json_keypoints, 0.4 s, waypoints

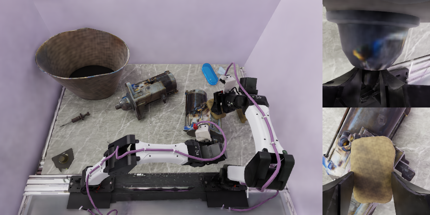R 307 -275 181, 55 38 -75, 40 -90 -16, 55. L 111 -235 102, 53 -44 -72, -4 -87 49, 25. Camera -165 20 960, 52 -3 -86, -1 -100 3
{"right": {"points": [241.6, -320.4, 270.2, 292.2, -241.5, 186.4, 322.4, -309.0, 174.6]}, "left": {"points": [47.0, -182.4, 189.3, 110.1, -254.4, 113.5, 112.0, -215.0, 91.1]}}

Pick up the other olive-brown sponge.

{"right": {"points": [242.1, -320.8, 272.0, 285.9, -226.8, 190.8, 329.2, -324.4, 173.3]}, "left": {"points": [46.8, -182.9, 188.8, 108.7, -266.5, 119.3, 113.3, -204.4, 85.0]}}
